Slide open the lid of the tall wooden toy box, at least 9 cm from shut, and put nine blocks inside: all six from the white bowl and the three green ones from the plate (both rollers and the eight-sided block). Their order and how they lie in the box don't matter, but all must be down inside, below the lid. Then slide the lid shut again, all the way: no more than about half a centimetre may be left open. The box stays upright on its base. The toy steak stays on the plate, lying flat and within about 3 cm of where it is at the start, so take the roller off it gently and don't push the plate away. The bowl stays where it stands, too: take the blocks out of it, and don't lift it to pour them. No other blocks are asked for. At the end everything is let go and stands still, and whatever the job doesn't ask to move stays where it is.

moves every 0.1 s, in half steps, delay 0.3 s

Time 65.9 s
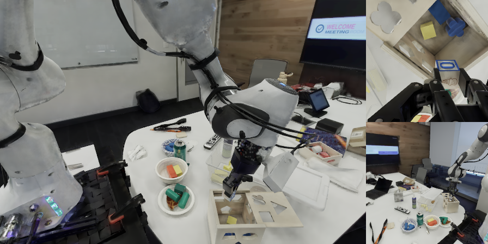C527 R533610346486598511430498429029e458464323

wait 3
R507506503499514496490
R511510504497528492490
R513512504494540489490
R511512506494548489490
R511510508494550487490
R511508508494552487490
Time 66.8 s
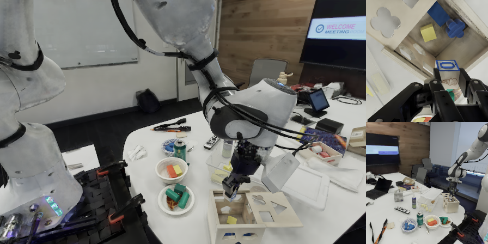C527 R534611346490599510423499436029e458464324

R509508509494552487490
R509508509496552486490
R509508509496552486490
R509510507496554486490
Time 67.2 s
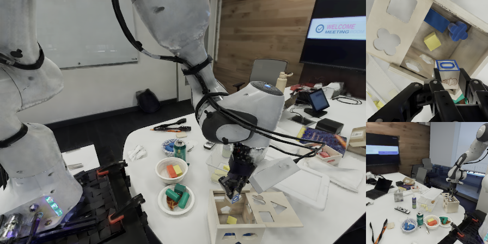C527 R536613346499600508410502456029e458464327

R509512507494552487490
R509514507494552487490
R511538508496536490490
R511562508499522494490
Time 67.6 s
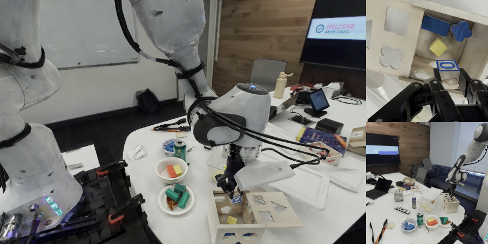C527 R538614346507600504402508480029e459464332

R509580507500512498490
R509596503500506500490
R512590502
R517580503
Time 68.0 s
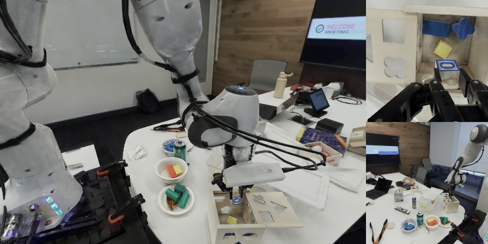C527 R537618347512599501401512494029e461466337

R519558505
R521540505
R519526507
R519520505
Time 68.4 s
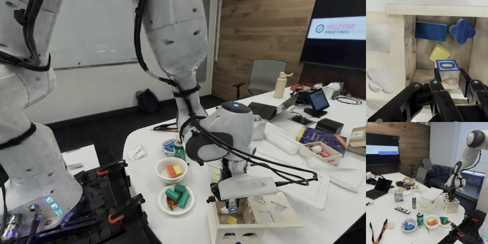C527 R536628347511599501401511495029e466471337

R517518505
R515518506
R513528504
R509536503
